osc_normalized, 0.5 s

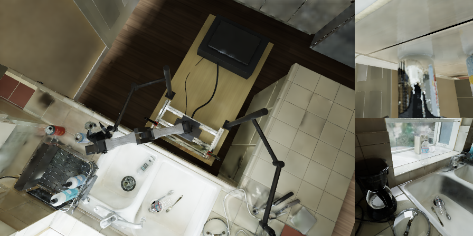R 284 -550 95, -38 -72 -58, 86 -50 6, 74. Camera 136 -12 1233, -13 -7 -99, -46 89 0

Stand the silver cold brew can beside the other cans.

[-0.014, -0.002, -0.002, 0.000, 0.000, 0.000, -0.99]
